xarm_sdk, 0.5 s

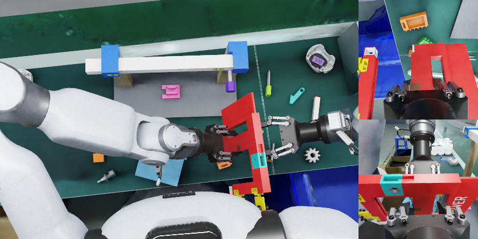R 222 -196 230, 1 87 -49, 100 0 1, 59. L 222 -170 190, -1 -70 -71, 100 0 -1, 44. Camera 120 -3 1273, 17 -2 -99, -11 -99 0
right.set_servo_cartesian([221.8, -195.6, 230.0, 179.3, -60.9, 90.5])
right.set_gripper_position(554)
left.set_servo_cartesian([221.5, -169.6, 190.0, -179.0, 44.5, 90.9])
left.set_gripper_position(415)

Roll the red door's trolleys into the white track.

right.set_servo_cartesian([221.0, -182.0, 223.0, 179.6, -61.0, 90.3])
right.set_gripper_position(565)
left.set_servo_cartesian([221.5, -169.6, 189.8, -178.9, 44.5, 91.0])
left.set_gripper_position(0)
